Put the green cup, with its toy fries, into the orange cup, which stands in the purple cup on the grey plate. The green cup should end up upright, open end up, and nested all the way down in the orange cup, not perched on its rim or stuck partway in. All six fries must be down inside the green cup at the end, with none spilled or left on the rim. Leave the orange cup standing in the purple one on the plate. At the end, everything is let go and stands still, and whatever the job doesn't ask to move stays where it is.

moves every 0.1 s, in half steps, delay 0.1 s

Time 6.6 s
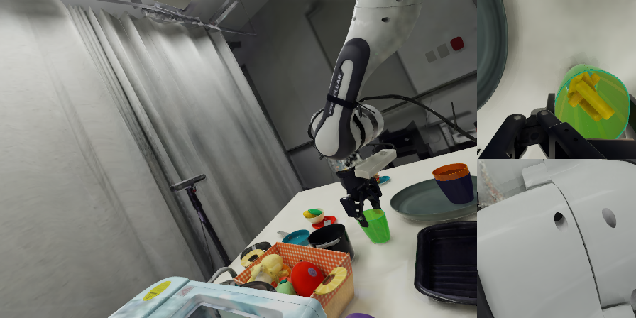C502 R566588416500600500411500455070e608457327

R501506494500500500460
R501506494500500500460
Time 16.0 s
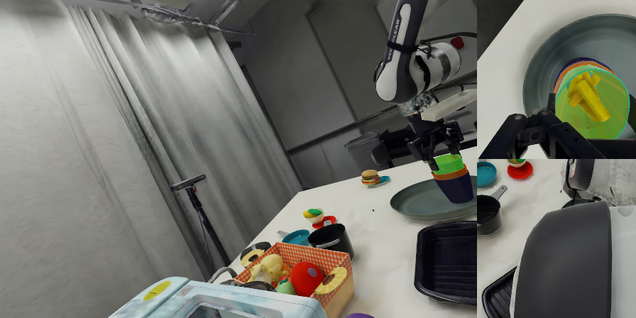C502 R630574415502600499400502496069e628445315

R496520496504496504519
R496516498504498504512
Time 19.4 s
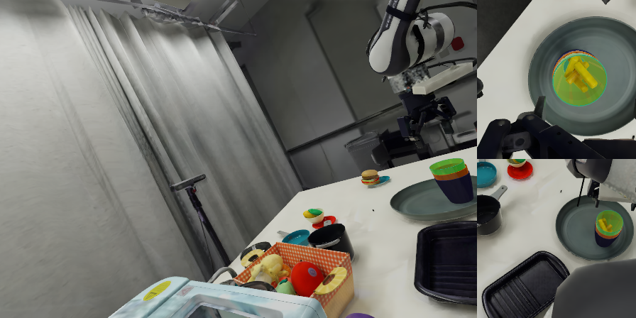C502 R629557414500600502400500495088e633440305

hold
hold
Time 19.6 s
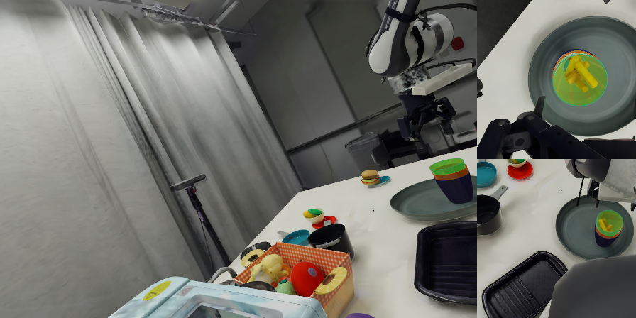C502 R629557415500600501400500495088e632441305

hold
hold
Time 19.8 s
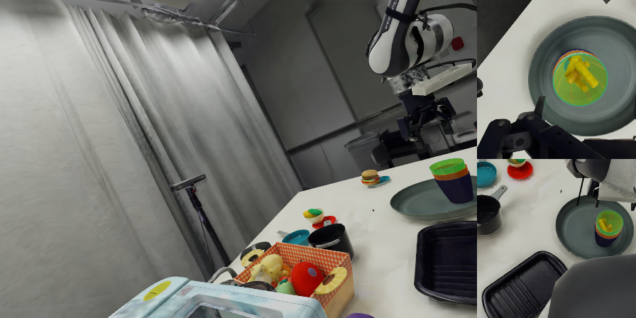C502 R630557415500600501400500495088e632441305

hold
hold
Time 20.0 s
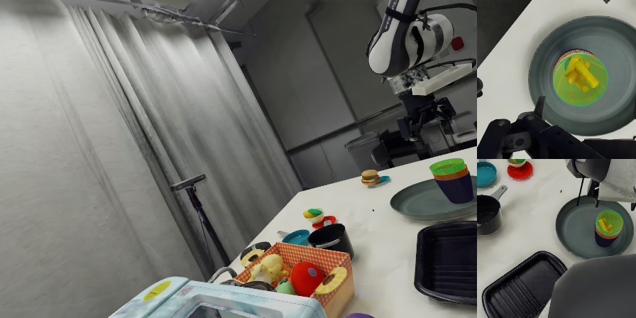C502 R630557415500600501400500495088e632441305

hold
hold
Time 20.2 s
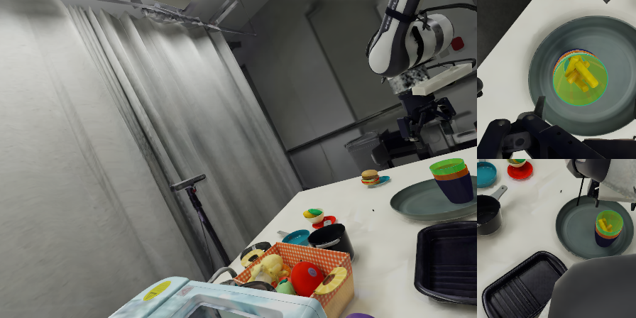C502 R630557415500600501400500495088e632441305

hold
hold
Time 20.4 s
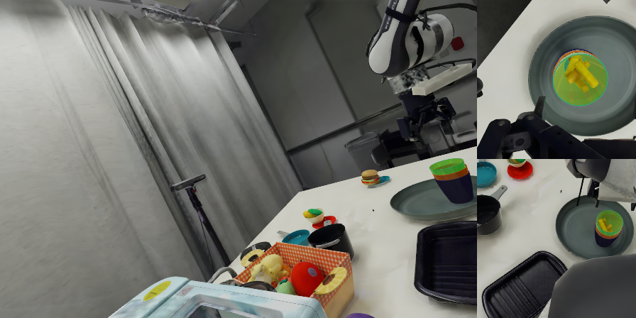C502 R630557415500600501400500495088e632441305

hold
hold
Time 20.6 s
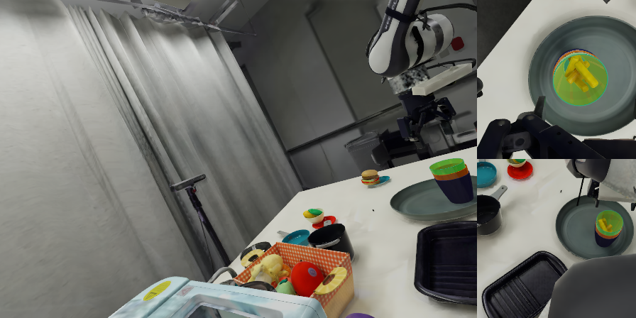C502 R630557415500600501400500495088e632441305

hold
hold
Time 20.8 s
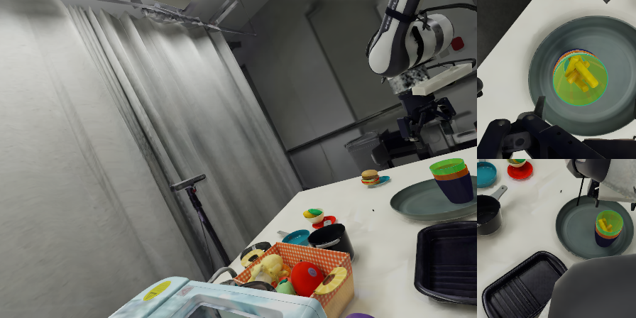C502 R630557415500600501400500495088e632441305

done
